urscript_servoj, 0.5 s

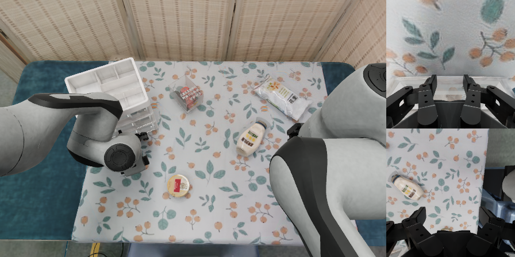R joints -1 -40 -1 -154 0 112 45, 323 -257 306, -3 1 -100, -100 2 3, 85. L joints 20 27 -23 -134 117 159 4, 525 195 24, 49 16 -85, -33 94 -1, 44. Camera 180 -33 863, 41 0 -91, -4 -100 -1
servoj([-0.0135, -0.7064, -0.0119, -2.6907, -0.0028, 1.9550, 0.7839]) # right
rq_move(0) # right
servoj([0.3546, 0.4645, -0.4038, -2.3355, 2.0414, 2.7752, 0.0723]) # left
rq_move(124) # left

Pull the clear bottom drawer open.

servoj([0.3494, 0.4886, -0.4033, -2.3177, 2.0445, 2.7569, 0.0764]) # left
